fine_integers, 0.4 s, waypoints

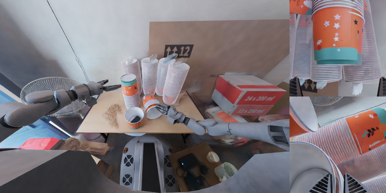R 367 -71 168, 64 76 -9, 33 -16 93, 19. L 383 258 392, 84 -48 -26, 50 87 1, 119. Base. Camera -110 22 708, 74 2 -67, 1 -100 -1
36681,-7098,16759,11003,18690,19509,1860,38343,25817,39197,4860,17854,-3553,11921,0,0,0

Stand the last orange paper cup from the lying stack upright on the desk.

36795,-7013,16634,11003,18690,19509,1469,38347,25819,39215,4851,17850,-3558,11996,-5,-10,2
